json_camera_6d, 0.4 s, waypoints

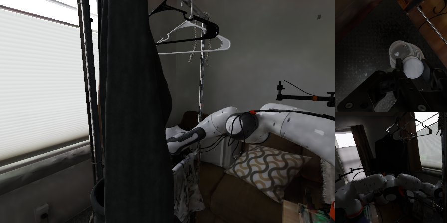R 72 427 1071, 14 97 19, 22 16 -96, 30. Camera 838, 0 -98 -19
{"arm": {"position": [0.072, 0.427, 1.071], "rotation": [0.965, -0.179, 0.191, 0.220, 0.158, -0.963], "gripper": 0.030}}

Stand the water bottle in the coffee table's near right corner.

{"arm": {"position": [0.071, 0.432, 1.077], "rotation": [0.965, -0.188, 0.184, 0.218, 0.176, -0.960], "gripper": 0.000}}
